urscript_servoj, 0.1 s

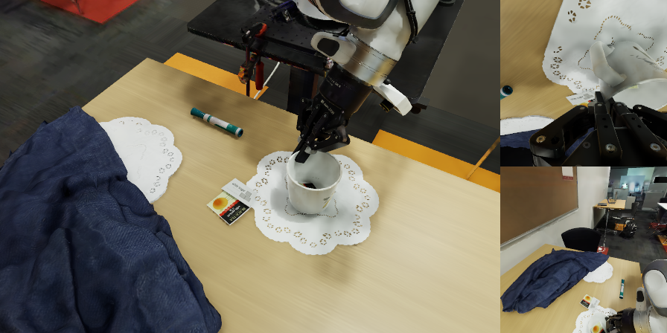R joints 11 26 11 -137 -102 150 155, 472 148 84, 47 -27 -84, 61 79 9, 8. Camera 942 304 619, -57 -31 -76, -48 88 0
servoj([0.1842, 0.4509, 0.1912, -2.3992, -1.7737, 2.6240, 2.7046])
rq_move(232)

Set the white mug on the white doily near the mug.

servoj([0.1822, 0.4479, 0.1922, -2.4059, -1.7667, 2.6330, 2.6916])
rq_move(254)
